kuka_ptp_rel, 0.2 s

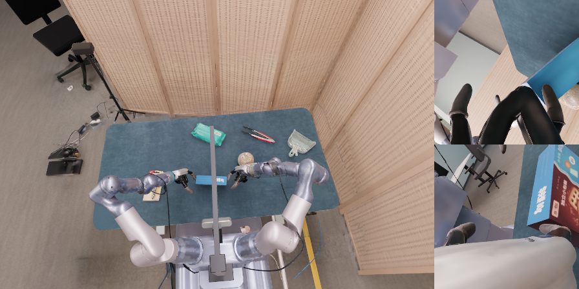R joints 69 -55 17 -99 -54 -17 55, 323 -96 172, -49 79 -35, 72 15 -68, 89, tips -10 72 137, -20 149 143, -23 82 89, -39 73 79, -55 74 71. L joints -75 -54 -1 -107 -13 8 23, 335 107 163, -41 -82 -39, 83 -16 -53, 96, tips 29 66 138, 42 150 141, 34 79 81, 48 76 68, 58 79 49. Camera -107 -15 1403, 48 -2 -88, -8 -100 -2

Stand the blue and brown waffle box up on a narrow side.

R: PTP_REL {A1 -0.85, A2 -4.00, A3 5.61, A4 9.42, A5 3.33, A6 -11.36, A7 -3.42}
R: GRIP(96.3)
L: PTP_REL {A1 -6.66, A2 -1.91, A3 7.14, A4 8.31, A5 -3.24, A6 -10.71, A7 -2.80}
